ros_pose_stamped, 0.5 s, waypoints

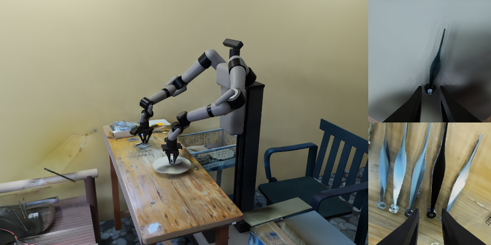R 493 -171 19, 1 0 -100, 53 -85 0, 26. L 436 202 43, 0 0 -100, -99 11 0, 20. Camera 907 1705 839, -32 -88 -34, -94 34 0
right_pose: {position: {x: 0.4929, y: -0.1712, z: 0.0194}, orientation: {x: 0.961, y: 0.278, z: 0.003, w: 0.002}}
right_gripper: {position: 0.0256}
left_pose: {position: {x: 0.4358, y: 0.2020, z: 0.0432}, orientation: {x: -0.667, y: 0.745, z: 0.001, w: 0.001}}
left_gripper: {position: 0.0200}

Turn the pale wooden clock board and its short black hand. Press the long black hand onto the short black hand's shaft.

right_pose: {position: {x: 0.4931, y: -0.1716, z: 0.0195}, orientation: {x: 0.960, y: 0.281, z: 0.002, w: 0.003}}
right_gripper: {position: 0.0032}
left_pose: {position: {x: 0.4354, y: 0.2021, z: 0.0436}, orientation: {x: -0.668, y: 0.744, z: 0.000, w: 0.006}}
left_gripper: {position: 0.0000}
